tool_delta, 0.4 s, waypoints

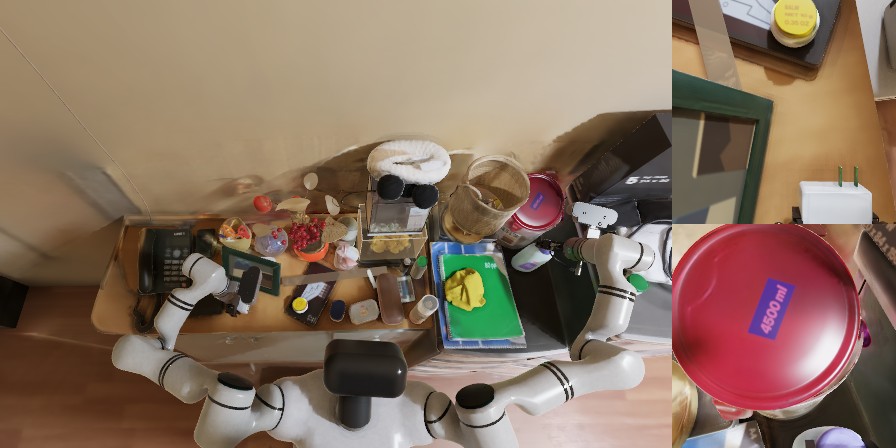R 594 975 382, 9 91 40, 97 1 -24, 42. L -296 1129 260, 3 100 -1, -15 0 -99, 52. Camera 1190, 0 91 42, 100 0 0

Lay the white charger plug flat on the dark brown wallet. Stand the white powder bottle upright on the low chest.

R500500500500500500489 L426493492500500500491
